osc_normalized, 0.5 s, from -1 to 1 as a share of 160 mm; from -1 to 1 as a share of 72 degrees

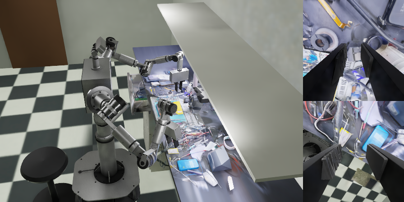R 353 -450 112, 24 3 -97, 55 -83 11, 46. L 540 242 33, 1 0 -100, 97 24 0, 27. Camera 68 -1616 1218, 11 82 -56, 99 -14 0

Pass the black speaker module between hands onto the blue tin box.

[0.420, 0.537, -0.032, 0.140, 0.031, -0.401, 0.00, -0.221, -0.199, 0.089, -0.016, -0.003, -0.057, 0.43]
